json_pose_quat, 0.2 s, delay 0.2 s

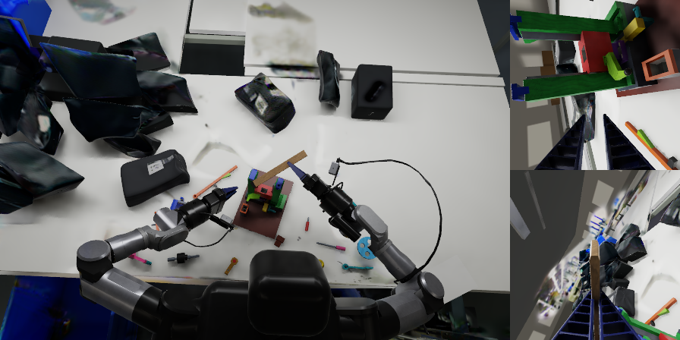R 483 -73 315, 70 71 8, 37 -26 -89, 8. L 435 117 149, 57 -73 -38, -29 26 -92, 24. Camera 55 48 1298, 38 0 -93, 4 -100 2
{"right": {"position": [0.483, -0.073, 0.315], "rotation": [0.600, -0.669, 0.106, -0.425], "gripper": 0.008}, "left": {"position": [0.435, 0.117, 0.149], "rotation": [0.161, -0.297, 0.777, -0.531], "gripper": 0.024}}

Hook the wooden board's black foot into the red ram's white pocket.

{"right": {"position": [0.461, -0.041, 0.317], "rotation": [0.550, -0.690, -0.101, -0.459], "gripper": 0.000}, "left": {"position": [0.427, 0.115, 0.157], "rotation": [0.230, -0.215, 0.774, -0.549]}}
